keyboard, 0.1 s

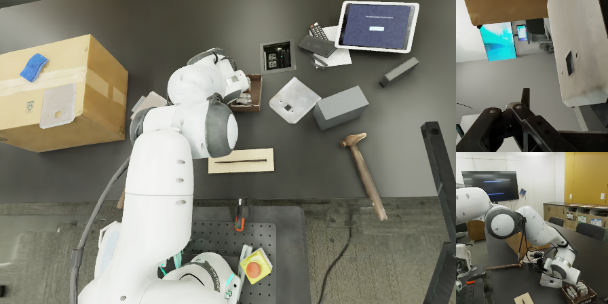R -414 832 389, -91 7 -40, 11 99 -8, 68. Camera 954, -19 94 28, 98 20 0

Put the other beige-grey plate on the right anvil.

-
